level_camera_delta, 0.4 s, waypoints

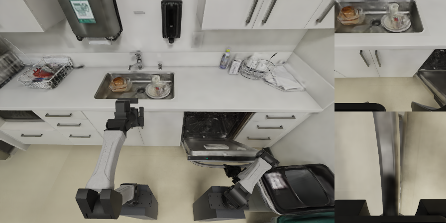R 444 1144 365, 5 66 75, 0 75 -66, 20. L -191 623 445, 3 65 76, 100 0 -4, 74. Camera 855, -1 77 64, 100 2 0

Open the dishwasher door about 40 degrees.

R492511484501498504480 L500500500
